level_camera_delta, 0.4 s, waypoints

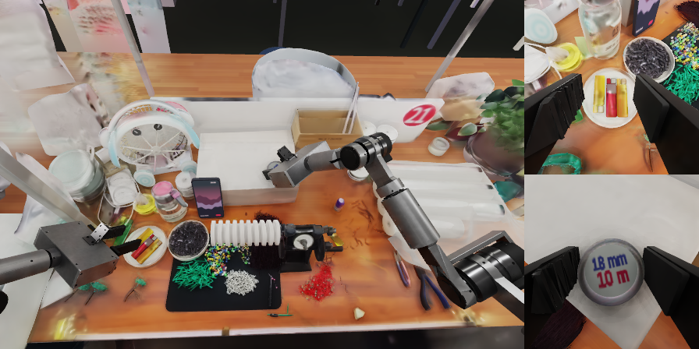R 63 613 437, -41 79 46, 75 0 67, 60. L -320 645 235, 40 76 52, 80 0 -60, 51. Camera 749, 3 83 56, 100 -3 0

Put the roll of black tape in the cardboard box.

R512466509501507502487 L500503499499500500499
